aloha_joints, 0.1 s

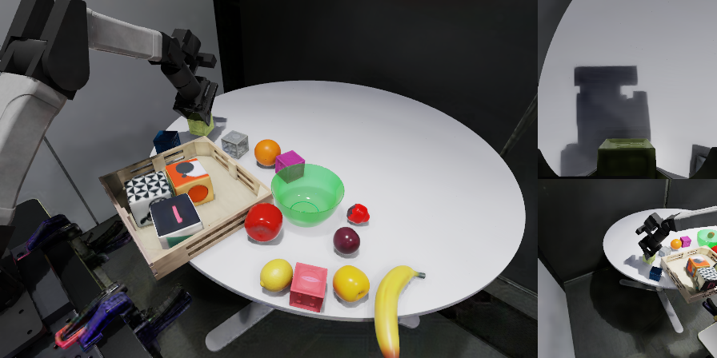R joints 23 144 119 -33 -1 0, 530 227 66, 49 22 -84, 40 -91 -1, 51. Camera 126 -430 484, 55 52 -65, 68 -73 0
[0.401, 2.509, 2.084, -0.572, -0.014, -0.007, 0.69]

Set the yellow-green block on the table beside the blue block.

[0.406, 2.556, 2.104, -0.584, -0.004, 0.001, 0.59]
